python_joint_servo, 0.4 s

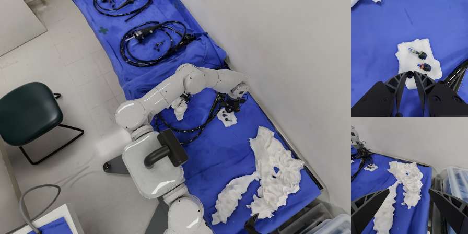R joints 12 57 -6 -128 55 31 47, 262 -425 268, 78 28 -56, 36 -93 4, 89. L joints 173 83 -117 -49 -64 -8 -54, 519 106 25, -7 -20 -98, -94 34 0, 25. Camera 0 -128 1301, 16 27 -95, 86 -51 0
right.servo_j([0.209, 0.990, -0.103, -2.235, 0.957, 0.535, 0.825])
right.gripper.move(0.089)
left.servo_j([3.025, 1.453, -2.047, -0.856, -1.124, -0.141, -0.943])
left.gripper.move(0.025)

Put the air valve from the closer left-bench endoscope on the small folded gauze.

left.servo_j([2.820, 1.329, -2.039, -1.115, -1.147, -0.073, -0.897])
left.gripper.move(0.034)
